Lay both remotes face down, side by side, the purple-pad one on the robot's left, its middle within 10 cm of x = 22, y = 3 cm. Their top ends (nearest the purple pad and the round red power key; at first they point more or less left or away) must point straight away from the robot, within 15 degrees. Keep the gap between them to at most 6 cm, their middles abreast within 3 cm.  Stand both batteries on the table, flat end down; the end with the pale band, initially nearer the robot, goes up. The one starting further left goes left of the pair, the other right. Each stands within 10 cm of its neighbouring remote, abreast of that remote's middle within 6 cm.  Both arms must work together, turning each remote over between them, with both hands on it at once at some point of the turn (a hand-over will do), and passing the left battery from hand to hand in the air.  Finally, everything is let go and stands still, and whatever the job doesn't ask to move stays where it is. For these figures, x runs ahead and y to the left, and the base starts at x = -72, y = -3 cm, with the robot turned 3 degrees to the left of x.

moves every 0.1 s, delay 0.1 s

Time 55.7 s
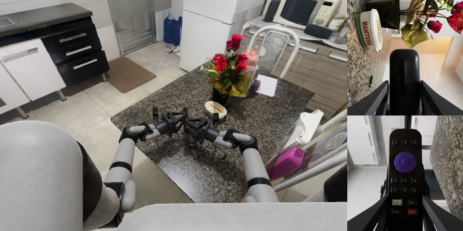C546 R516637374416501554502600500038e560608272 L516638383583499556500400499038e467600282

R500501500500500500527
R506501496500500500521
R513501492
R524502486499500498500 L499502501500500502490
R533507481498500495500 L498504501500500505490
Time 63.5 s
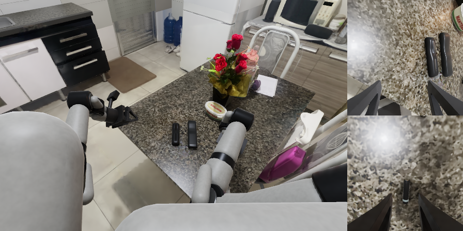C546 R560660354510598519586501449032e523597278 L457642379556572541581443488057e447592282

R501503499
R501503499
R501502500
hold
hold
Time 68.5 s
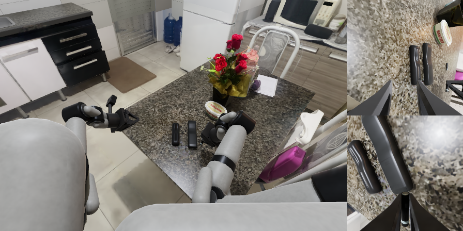C546 R534656365465585539577550460009e524598277 L462641378566555552566425495030e451598277

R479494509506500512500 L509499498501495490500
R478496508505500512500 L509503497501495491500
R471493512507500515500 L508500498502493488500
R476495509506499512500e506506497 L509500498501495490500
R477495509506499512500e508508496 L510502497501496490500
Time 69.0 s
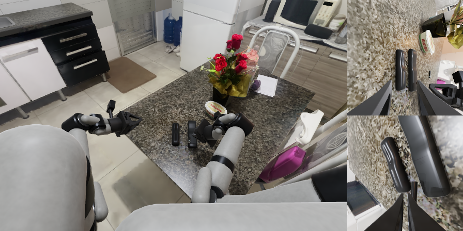C546 R520650371444568548561572468002e524598277 L467641377570541559552414499030e455602274

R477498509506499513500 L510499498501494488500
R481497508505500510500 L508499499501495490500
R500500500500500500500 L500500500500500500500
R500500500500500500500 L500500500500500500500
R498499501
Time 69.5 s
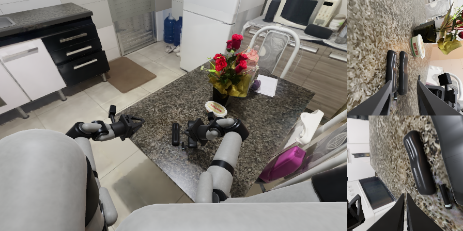C546 R515651372437560549554579472002e525599277 L468640377570534563544410500030e459604272

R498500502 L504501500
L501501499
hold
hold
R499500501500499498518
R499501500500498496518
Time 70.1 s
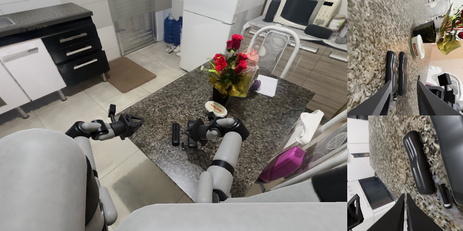C546 R514650372437560549554579472009e526599277 L469640377570534563543410500030e459604273

R499504499499496490511
R502510498497494484500
R502511497496493482500e510505500
R502510497496493481500e510505501
R503510497497493481500
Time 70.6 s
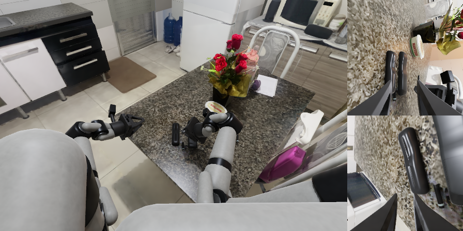C546 R513652372448574542573564477019e527600277 L469640377570533563543410500030e459604273

R503510498497493481500
R504510498497493481500
R503509498497493481500
R503509498497493481500
R504509498497493480500
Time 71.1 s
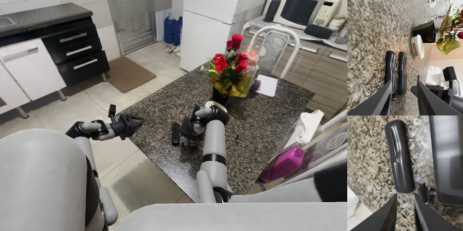C546 R512656371468589533591539486019e529599279 L469640377570533563543410500030e459604272

R504508498497493480500e494493507
R504507499497493481500e491491508
R498505500497493484500
R496504501498493485500
R501502501499495487500
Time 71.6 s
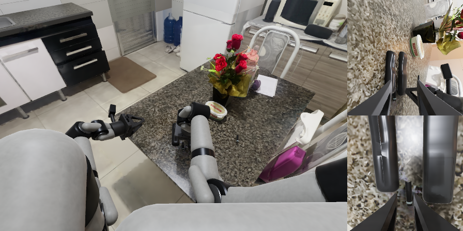C546 R513660369493596526600508497019e527596282 L469640377570533563543410500030e459604272

R503502500499497491500
R503500501500499495500e493496502
R502499502e492496500
R498499501
hold
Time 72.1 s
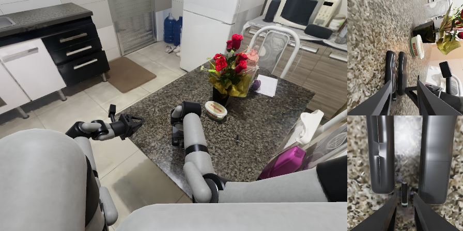C546 R513660370500597526600500500019e525594284 L469640377570533563543410500030e459604272

R501503498
R501502499
hold
hold
hold
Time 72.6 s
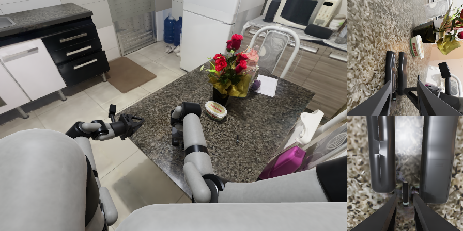C546 R513661369500597526600500500019e525594283 L469640377570533563543410500030e459604272

hold
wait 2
R500503501
R499507500
R499513499
R498517498499499499500
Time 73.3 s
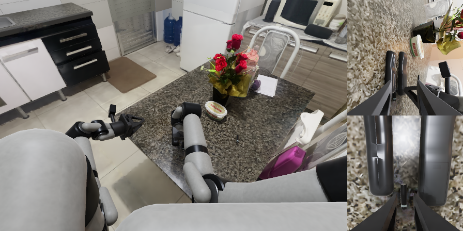C546 R514662370500596527600500499019e525594284 L469640377570533563543410500030e459604272

R499517498
R500512501
R501509502
R500509501
R499508500e497497503 Le493500498
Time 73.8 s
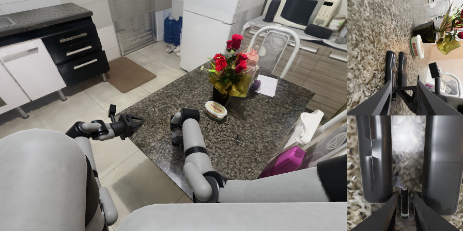C546 R513668370500596526600500500019e526594285 L469640377570533563543410500030e459604272

R500507500e497497502 Le492500497
R497504500 L500503500
R496505498 L500503500
R499504498 L501502500
R498504499
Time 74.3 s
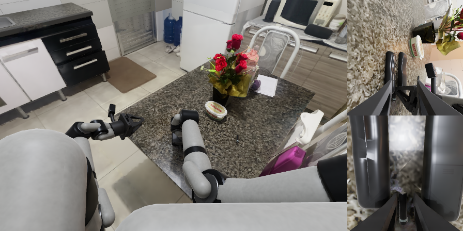C546 R514670370501596527600499500019e525593285 L469640377570533563543410500030e458604272

R498503499
R499503499
hold
hold
R499501500500500500487
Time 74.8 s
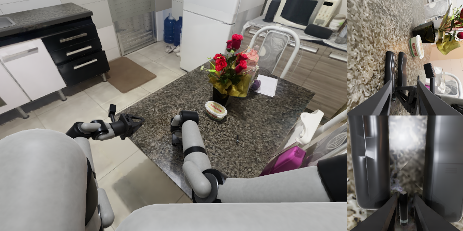C546 R514671370501597526600499500019e525593285 L469640377570533563543410500030e458604272

R500501499500500500487
R500501499500500500494
hold
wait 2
R500496499
R500491499
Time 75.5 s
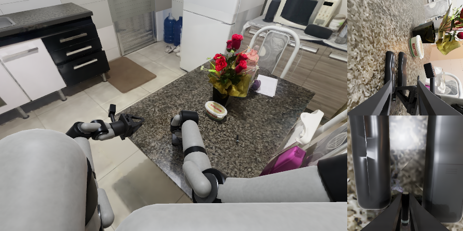C546 R513670369501597526600499500009e525593285 L469640377570533563543410500030e457604272

R500480501
R500472502501500501500 Le494500498
R495473504502501507500 Le493499498
R492480505503503512500 L499501499
R488488505503504517500 L499502500
